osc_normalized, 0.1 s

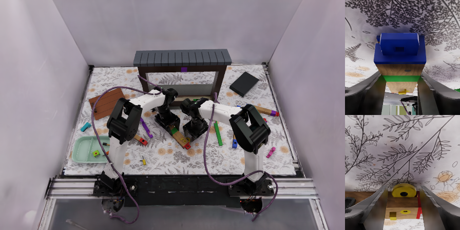R 249 -47 18, 1 0 -100, -78 -63 -1, 42. L 281 39 21, -20 -16 -97, 64 -77 0, 40. Camera -179 23 949, 51 2 -86, 0 -100 -2

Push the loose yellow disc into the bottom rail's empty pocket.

[0.011, -0.014, -0.002, 0.000, 0.000, 0.000, 0.13, 0.005, 0.004, 0.000, 0.000, 0.000, 0.000, 1.00]
